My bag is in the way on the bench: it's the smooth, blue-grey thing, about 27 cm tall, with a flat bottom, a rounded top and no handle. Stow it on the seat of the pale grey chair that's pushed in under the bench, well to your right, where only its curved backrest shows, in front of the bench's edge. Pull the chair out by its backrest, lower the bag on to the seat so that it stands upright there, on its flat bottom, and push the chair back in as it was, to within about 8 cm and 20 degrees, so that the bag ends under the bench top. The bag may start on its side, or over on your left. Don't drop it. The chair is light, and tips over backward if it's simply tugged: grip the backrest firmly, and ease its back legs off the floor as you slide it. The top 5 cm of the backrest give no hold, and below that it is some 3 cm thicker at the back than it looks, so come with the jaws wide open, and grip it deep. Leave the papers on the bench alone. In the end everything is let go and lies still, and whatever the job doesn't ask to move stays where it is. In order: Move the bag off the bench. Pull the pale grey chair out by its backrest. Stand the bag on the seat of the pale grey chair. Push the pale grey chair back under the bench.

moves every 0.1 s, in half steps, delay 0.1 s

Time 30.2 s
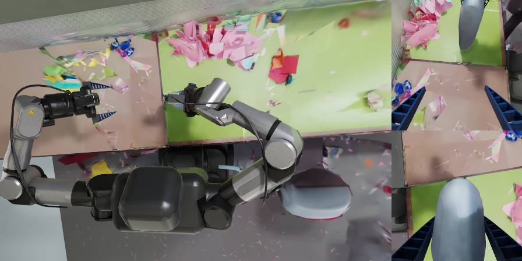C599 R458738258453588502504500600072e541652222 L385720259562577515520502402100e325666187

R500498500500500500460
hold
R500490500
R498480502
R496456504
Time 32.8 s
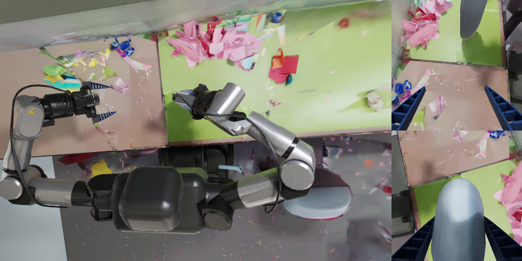C599 R471724257454588510521500598071e551649207 L385720259562577515520502402100e325666187

R639496477498550500490
R639494475500550500490
R637494469500552500490
R634494465500552502490
R630496462500552502490
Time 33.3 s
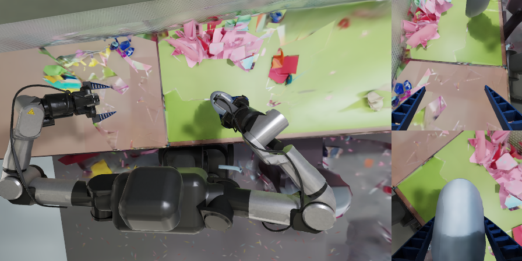C599 R506723251463589528561500579071e566660177 L385720259562577515520502402100e325666187

R630496456500552500490
R626500446500552500490
R623500442500552502490e477554391
R621502434500554502490
R621502430500554500490
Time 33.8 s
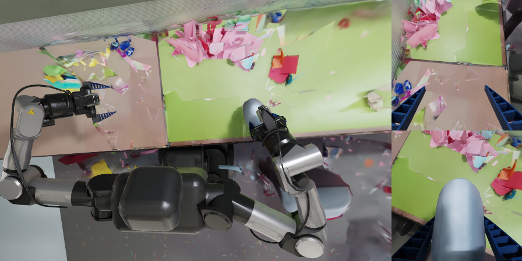C599 R538722238480588543590500543071e564674148 L385720259562577515520502402100e325666187

R618504422498554500490
R616506418498554500490e442484411
R616506414498552500490e436468417
R616508408496552500490
R613510404498552500490
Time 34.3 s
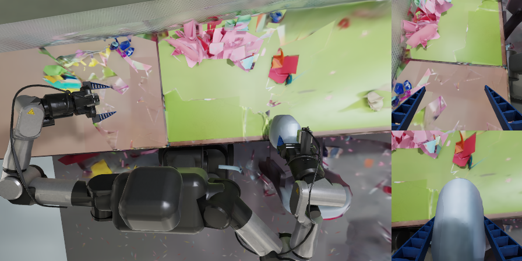C599 R568722219501588547600500498071e552676127 L385720259562577515520502402100e325666187

R607508405500550500490e448474452
R605510401498548500490e452464462
R605514395496548500490
R601520399496548502490
R593524405498546502490
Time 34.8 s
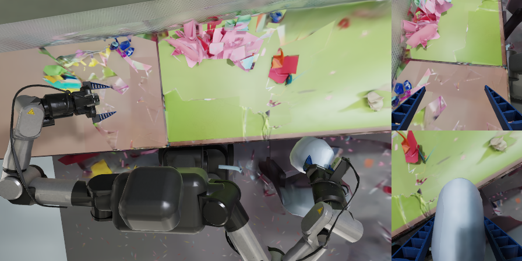C599 R596724196521588543590500456071e541672117 L385720259562577515520502402100e325666187

R578544422498540500490
R567560435500536500490e496504496
R546586460500530502490e504516502
R537602470498528502490
R518624493498522504490
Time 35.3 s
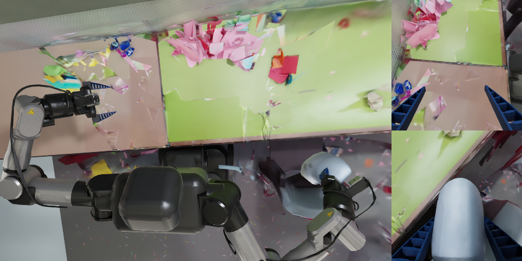C599 R614739180534588533570500429071e540676116 L385720259562577515520502402100e325666187

R510636508500518502490
R503646514500516502490
R501646516500516502490
R501646518500516502490
R501646520500516502490
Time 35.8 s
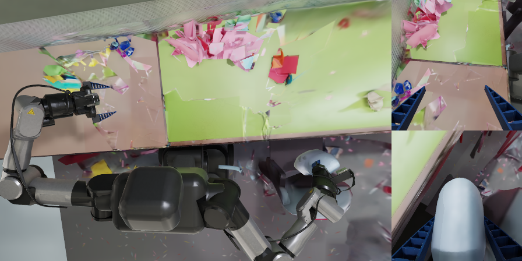C599 R618773180540588526556499417071e544691121 L385720259562577515520502402100e325666187

R501644520500516502490
R499642520500516504490
R497632518500514502490
R495624516500512502490
R491614512502508502490
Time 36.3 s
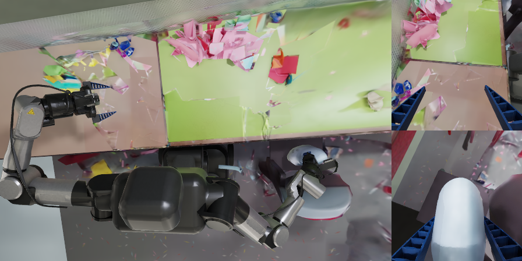C599 R620807183543588520543499410071e545713133 L385720259562577515520502402100e325666187

R489606511500506502490
R488596507
R488588507500504500490
R492566506e491538553
R492550504
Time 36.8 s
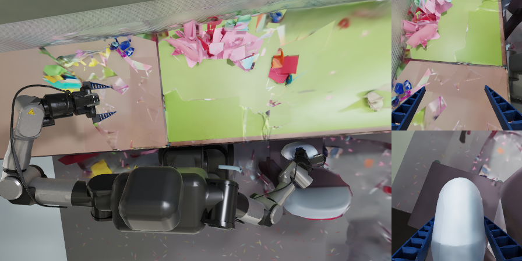C599 R618832183544588518539500408071e543727147 L385720259562577515520502402100e325666187

R500532506
R500524504
R502518502
R502514504
R504506504
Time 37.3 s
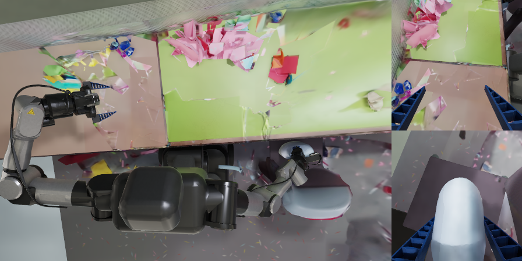C599 R617840184543588518538500407071e543731155 L385720259562577515520502402100e325666187

R504500504
hold
hold
hold
R502498500500500500530
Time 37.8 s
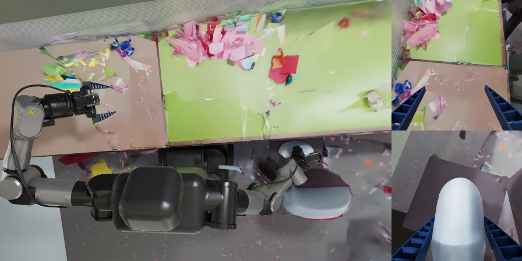C599 R617840184543588518538500408071e543731156 L385720259562577515520502402100e325666187

R500498500500500500530
R500500500500500500526
R498502494498500502507
R496502494
hold
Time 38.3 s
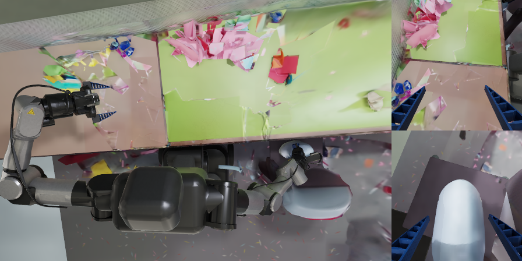C599 R618840184543588518538500408100e543731156 L385720259562577515520502402100e325666187

hold
R500490498
R502476498500502504500
R508444500500500508500
R512420497500500510500
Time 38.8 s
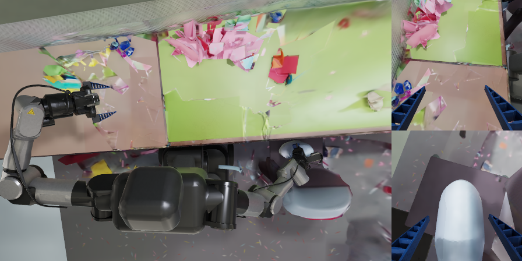C599 R617837184541590518538501407100e544729152 L385720259562577515520502402100e325666187

R517396487500500508500
R517388477500500508500
R520380455502502504500
R519378439504504498500
R516380417502506496500
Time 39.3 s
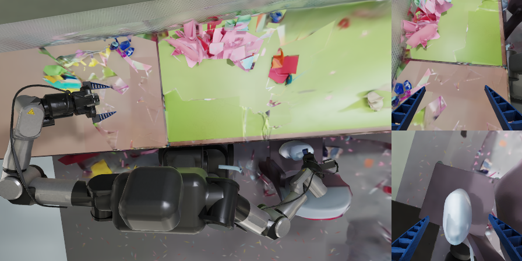C599 R620811180535592520536506407100e547714136 L385720259562577515520502402100e325666187

R514380413502508494500
R516382409504508492500e463436430
R516382409504508494500e457440438
R513392403506510494500
R513402401508512490500
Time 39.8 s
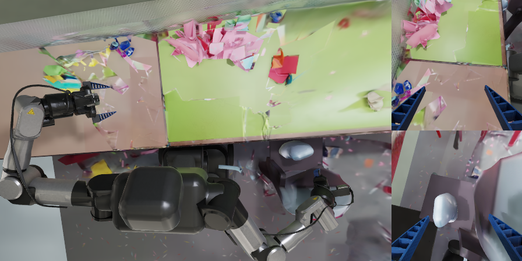C599 R623782159540589521531509405100e540698119 L385720259562577515520502402100e325666187

R508428385510516490500
R508444379513516489500
R506466370515520489500
R503480366517524487500
R502492380517522489500
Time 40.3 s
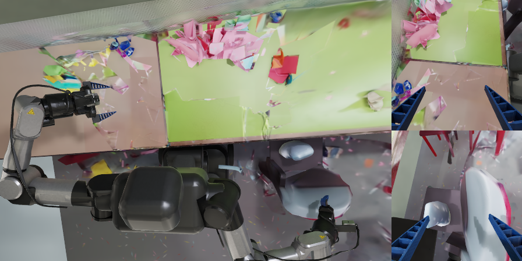C599 R625767130551582525520517403100e527694110 L385720259562577515520502402100e325666187

R501498400516518491500
R500500426512514493500
R501500442510512494500
R502500466508506496500
R501500480506504498500
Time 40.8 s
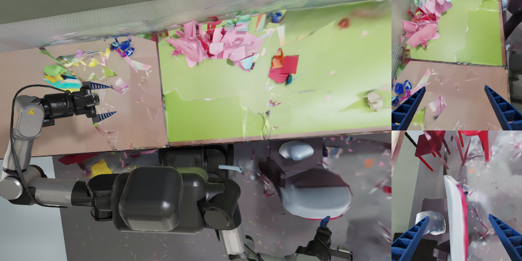C599 R625766109560576526510525404100e523700110 L385720259562577515520502402100e325666187

R502500494
hold
R500500506
R500498506
hold
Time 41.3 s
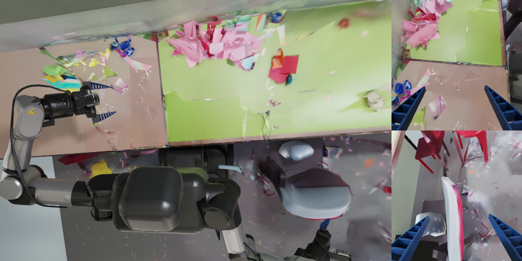C599 R625766107561575527509527404100e523700110 L385720259562577515520502402100e325666187

hold
hold
R498512506500500502480
R498524510502500502480
R499552522504500502488
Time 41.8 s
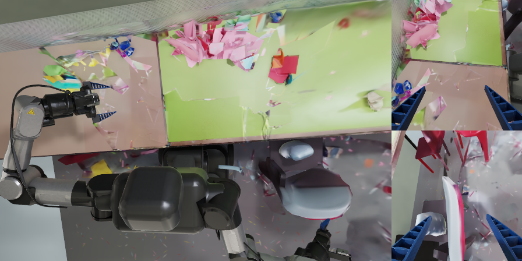C599 R625767108560575527509527404087e523701111 L385720259562577515520502402100e325666187

R500570532506500502500
R500584538
R504586534
R506584534
R510580536
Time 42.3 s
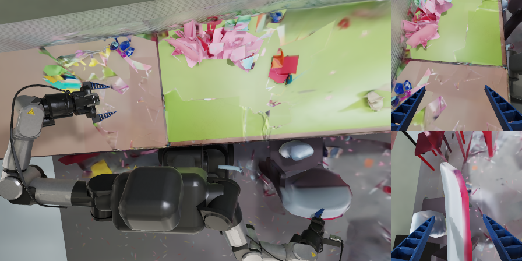C599 R626785115560575529508530405081e526710116 L385720259562577515520502402100e325666187

R510566534
R508554532
R505536522
R503524518
R502510510
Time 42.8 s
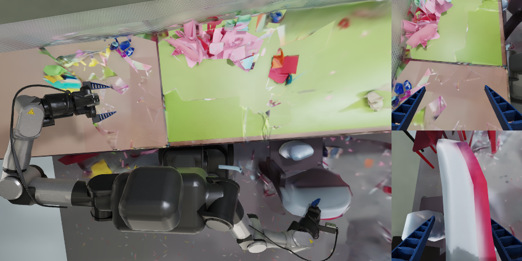C599 R627798121560575529508531405081e531717123 L385720259562577515520502402100e325666187

R502504508500500502500
R502500510
R503500514
R503500518500498502500
R503500518
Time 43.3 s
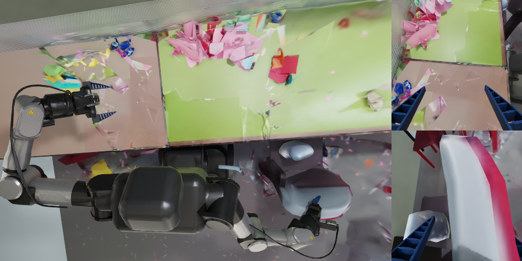C599 R628799124559575530508531405081e531718124 L385720259562577515520502402100e325666187

R505500526
R506498536500496502500
R506498548502494504500
R509498552502494502500
R511496552502494502500
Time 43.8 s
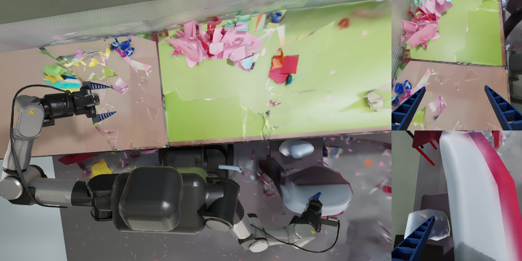C599 R628800129556577530507531405082e531717124 L385720259562577515520502402100e325666187

R511496552502494502500
R511496554
R511496556502496502500
R509496556502494504500
R511496554502494502500
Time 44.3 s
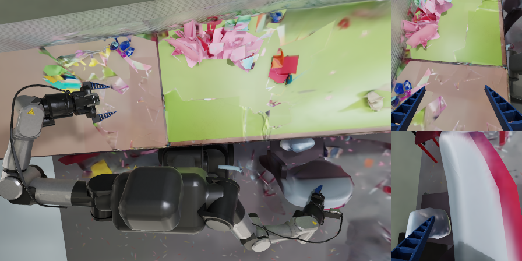C599 R630800139554578531508532406082e533717124 L385720259562577515520502402100e325666187

R511496556502496502500
R509496558502496502500
R509496558502494502500
R511496556504494502500
R511496556504496502500
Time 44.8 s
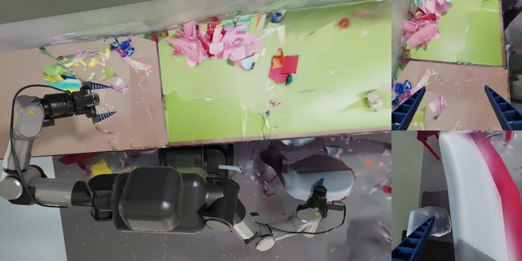C599 R631800149551580532509532406082e536716126 L385720259562577515520502402100e325666187

R509496556502496504500
R509496556502494502500
R509496558504494502500
R509496558
R509496556502496504500
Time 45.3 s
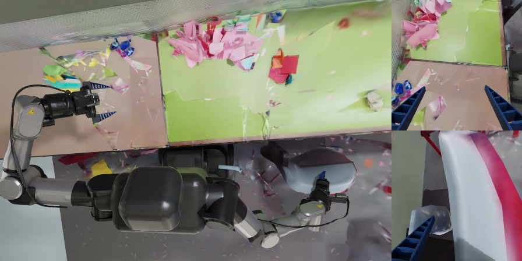C599 R633800158548581534510534406082e540716129 L385720259562577515520502402100e325666187

R507496556502496504500
R509496556
R509496556502494502500
R507496556504494502500
R509494558504496502500
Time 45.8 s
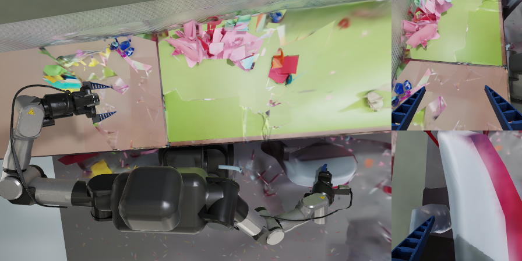C599 R634800168545582535511534407082e544716133 L385720259562577515520502402100e325666187

R509496554
R509496554502496502500
R507496556502496504500
R509494556504496504500
R509494556504496502500
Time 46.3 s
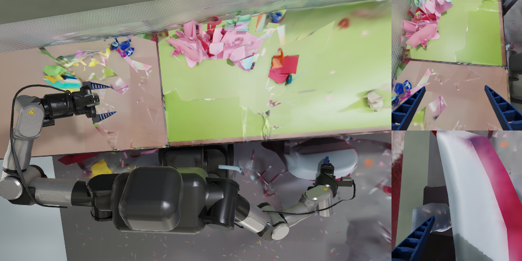C599 R636800178542583536511535407082e548716138 L385720259562577515520502402100e325666187

R509494554504496502500
R507496556
R507496554502496502500
R507494552502496504500
R506494546
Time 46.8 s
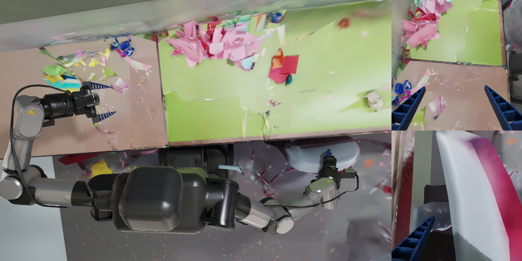C599 R637800187539584537512535407082e552716145 L385720259562577515520502402100e325666187

R506494542
R504494534
R505494528504498500500
R505494514
R502494502
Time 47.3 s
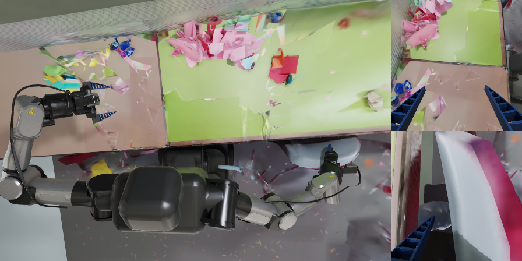C599 R638800193537585538513536408082e554716148 L385720259562577515520502402100e325666187

R502490490
R503486480
R501492482
R500498490
hold
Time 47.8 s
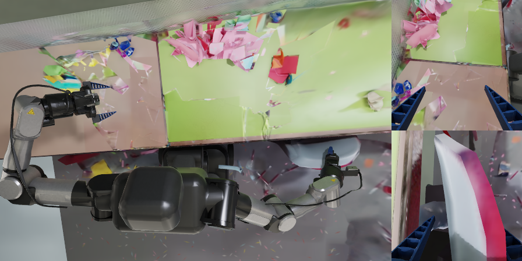C599 R638798190537584540513537408081e554715147 L385720259562577515520502402100e325666187

hold
hold
R500488494500500500520
R498476490500500500520
R495450476500500500512
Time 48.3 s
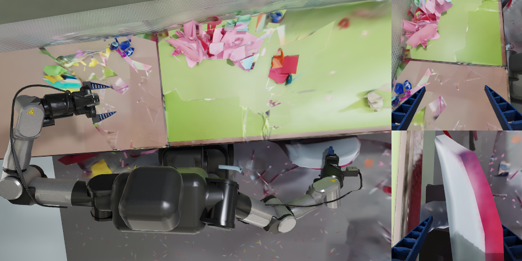C599 R638797190537584540513538408094e553714145 L385720259562577515520502402100e325666187

R490430466
R492410454
R490400450
R492410454
R492424462
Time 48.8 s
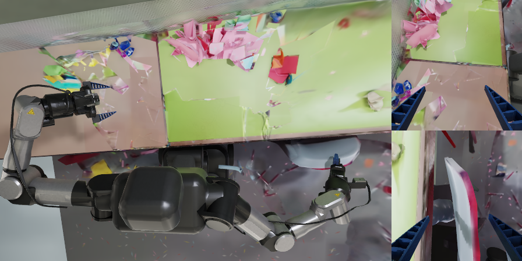C599 R635777182537584540513538409100e550705132 L385720259562577515520502402100e325666187

R495446472
R497458478
R497480488
R500492496
hold
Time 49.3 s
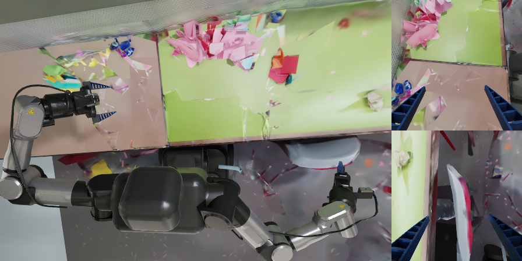C599 R634766177537584540513538408100e548698126 L385720259562577515520502402100e325666187

hold
hold
hold
hold
hold
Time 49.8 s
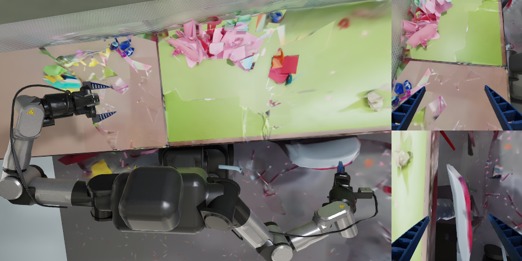C599 R634766177537584540513538408100e548698126 L385720259562577515520502402100e325666187

hold
hold
hold
hold
hold
